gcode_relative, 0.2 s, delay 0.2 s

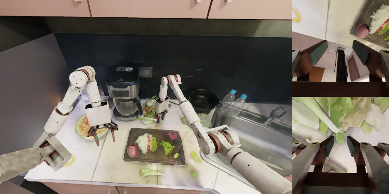R 678 -97 176, 2 -2 -100, 64 -77 3, 35. L 421 182 327, -25 -7 -97, 28 -96 0, 63. Base. Camera 112 1 843, 77 0 -64, 1 -100 0

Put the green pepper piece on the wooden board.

T1 G91 G1 X0.0 Y0.0 Z0.0 A0.0 B0.0 C0.0 S34.7
T2 G91 G1 X0.0 Y0.0 Z0.0 A0.0 B0.0 C0.0 S63.5
